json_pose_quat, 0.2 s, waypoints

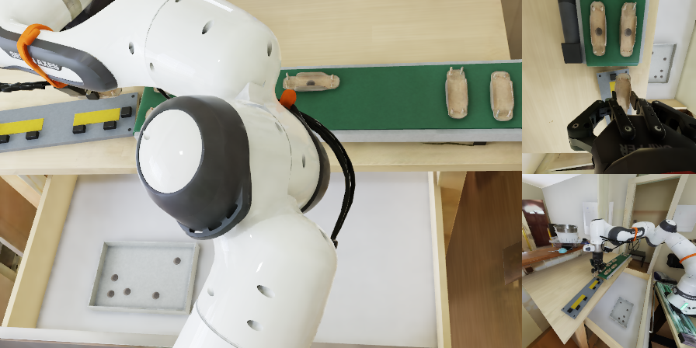R 656 116 112, 1 0 -100, -95 30 0, 32. Camera -48 -193 848, 52 6 -85, -17 -97 -17
{"arm": {"position": [0.656, 0.116, 0.112], "rotation": [0.003, -0.590, 0.807, -0.001], "gripper": 0.032}}

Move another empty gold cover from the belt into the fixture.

{"arm": {"position": [0.675, 0.158, 0.077], "rotation": [0.000, -0.656, 0.755, 0.000], "gripper": 0.015}}
